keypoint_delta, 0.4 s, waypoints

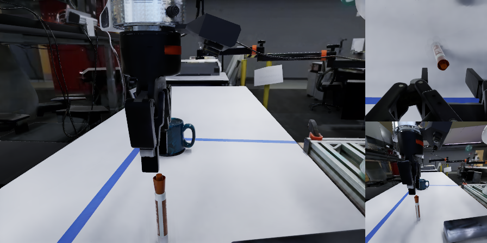R -41 142 300, -1 100 -1, -12 -2 -99, 55. Camera 293, -1 29 96, 100 2 0

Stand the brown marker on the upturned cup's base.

R502557498505498509503501500
